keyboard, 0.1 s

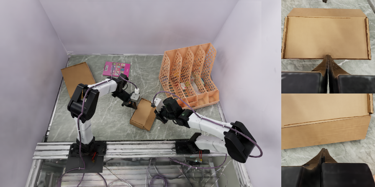R 141 904 368, -58 73 35, 53 1 85, 0. L 3 879 420, 77 52 -36, -41 -2 -91, 0. Camera 949, 3 86 51, 100 -4 0

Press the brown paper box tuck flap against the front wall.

R> d1 w3 k3 e3 j1
